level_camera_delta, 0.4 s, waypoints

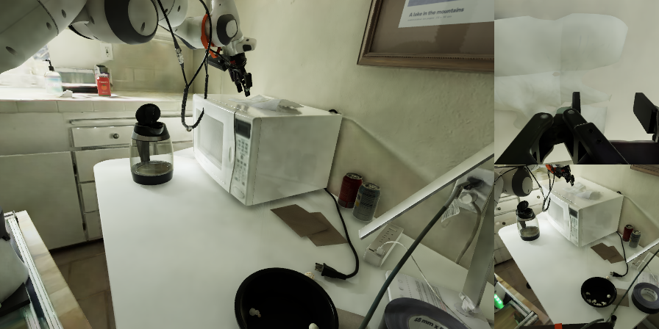R -5 100 1104, 28 89 36, -56 -15 82, 57. Camera 444, 3 36 93, 100 -9 0

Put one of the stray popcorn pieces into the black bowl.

R489459494500500500499
